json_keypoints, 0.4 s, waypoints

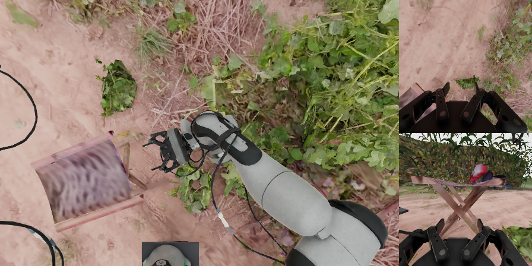R 416 363 205, -35 92 -15, 93 36 1, 89. L 642 685 493, 24 10 -97, 92 -36 19, 70. Camera 487 145 1055, 3 3 -100, -1 -100 -3
{"right": {"points": [458.5, 252.0, 222.6, 365.3, 343.5, 204.2, 467.7, 382.4, 205.4]}, "left": {"points": [613.8, 673.3, 608.9, 683.3, 669.2, 501.3, 601.0, 701.3, 484.5]}}

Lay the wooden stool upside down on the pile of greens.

{"right": {"points": [424.6, 324.1, 190.0, 332.6, 416.2, 168.3, 435.4, 454.1, 169.9]}, "left": {"points": [613.8, 673.2, 608.8, 683.4, 669.0, 501.2, 600.6, 701.4, 484.4]}}
